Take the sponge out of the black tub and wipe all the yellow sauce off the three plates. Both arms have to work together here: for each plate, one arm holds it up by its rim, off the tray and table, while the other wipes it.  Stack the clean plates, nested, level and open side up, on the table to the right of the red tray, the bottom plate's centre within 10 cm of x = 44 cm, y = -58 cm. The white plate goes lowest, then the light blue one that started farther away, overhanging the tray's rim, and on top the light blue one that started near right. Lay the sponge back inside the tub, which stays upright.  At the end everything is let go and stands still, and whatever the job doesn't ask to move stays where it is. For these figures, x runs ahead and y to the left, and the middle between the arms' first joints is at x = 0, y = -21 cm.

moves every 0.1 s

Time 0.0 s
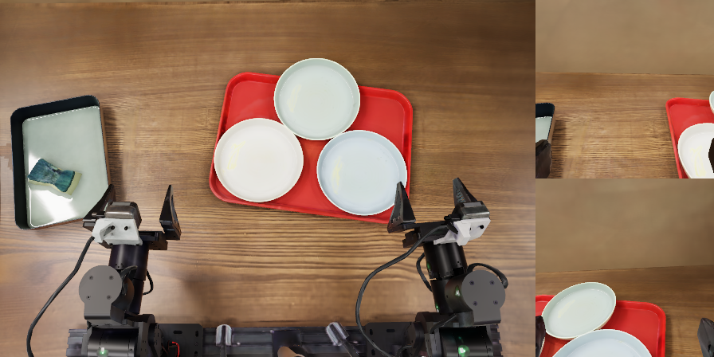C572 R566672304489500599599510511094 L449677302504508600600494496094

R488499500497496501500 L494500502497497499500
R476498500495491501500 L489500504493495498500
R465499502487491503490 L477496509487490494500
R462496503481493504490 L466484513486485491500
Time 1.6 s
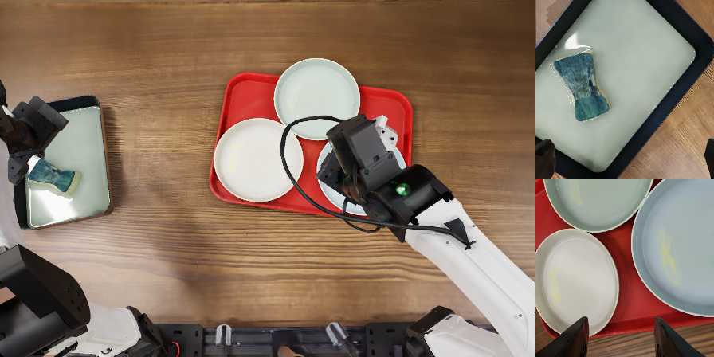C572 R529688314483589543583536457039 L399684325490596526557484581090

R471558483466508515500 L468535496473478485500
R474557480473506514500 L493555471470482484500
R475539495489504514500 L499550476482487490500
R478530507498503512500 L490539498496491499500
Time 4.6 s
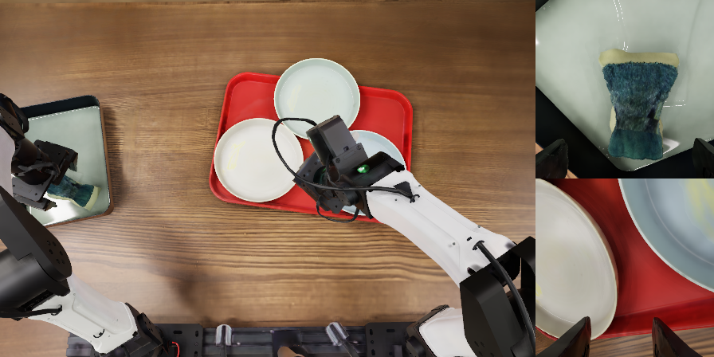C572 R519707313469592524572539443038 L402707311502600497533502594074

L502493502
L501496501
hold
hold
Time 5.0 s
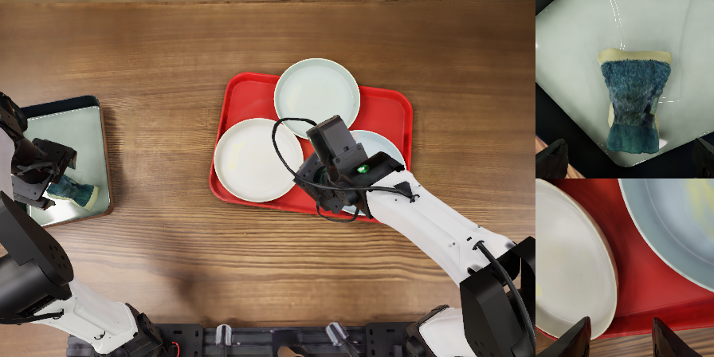C572 R519707313469592524572539443038 L402706311501600498534501594074

hold
R499507499499499499500 L503506499499501499500
R497514497498499498500 L505512496497501498500
R494520497497499498500 L506519496497502498505
R491521498 L505525497497502498505
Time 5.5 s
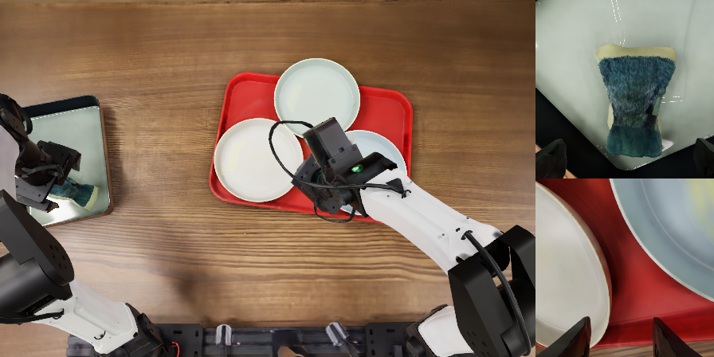C572 R518712313470593522573538443038 L403708311501600498534501594077

R490518501 L503527498497502498500
R491516502500501500500 L502529498497502498500
R492514503 L501529498497502498500
R492513503 L502528497496502498500
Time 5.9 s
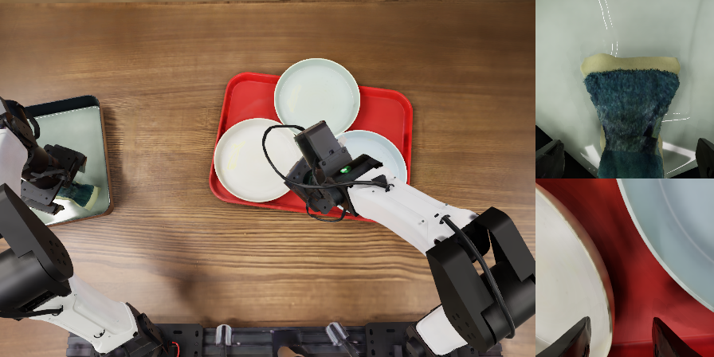C572 R515717315469592522573538443038 L403714311500600499535500594079

R492510505501500500500 L500524499497501499500
R491506507502500501500 L499522501498501499500
R494501506 L500518500
R496501502 L501515498497501498500
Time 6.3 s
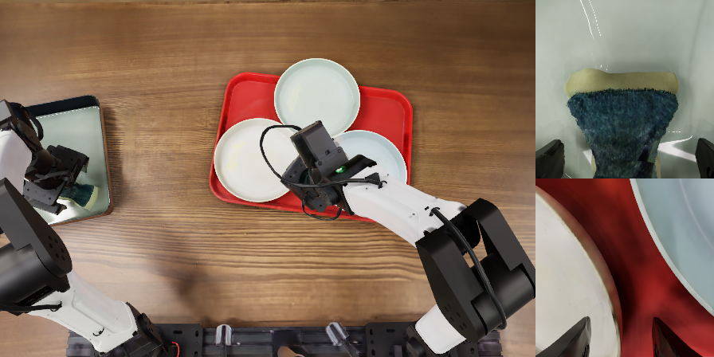C572 R514719316468592524572540443038 L402717313500600501535499594079

R497501501 L502513497497501498500
R497501501 L502512496497501498500
R497501501 L502512496496501498500
R497501501 L502511497497501498500
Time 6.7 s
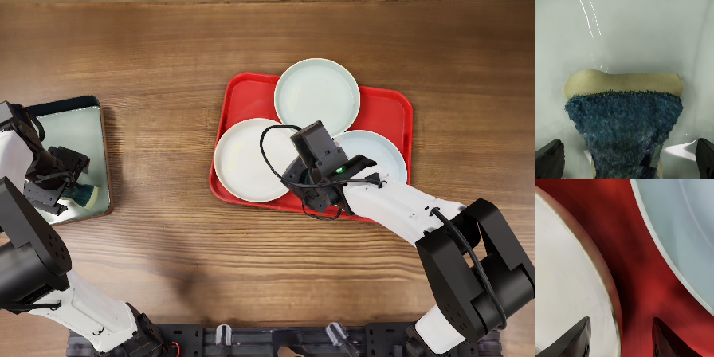C572 R514719316468592524572540443038 L402719312500600500535500594079

R497501501 L501509497497501498500
R497501501 L501504499
L500502500
hold
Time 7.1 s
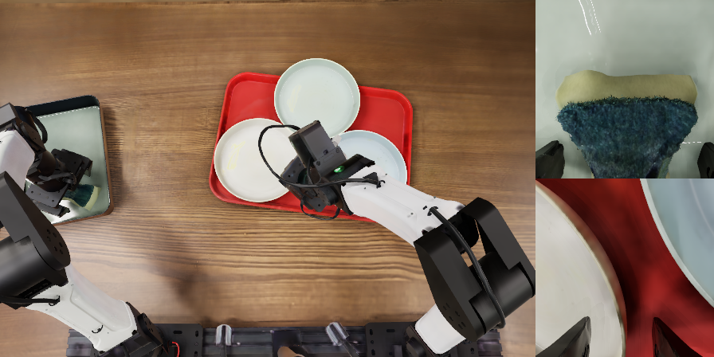C572 R513719317467591524572540443038 L403721312501600498536502593079

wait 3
L499499501
L498498502
L498498502
L498498502
L499499501
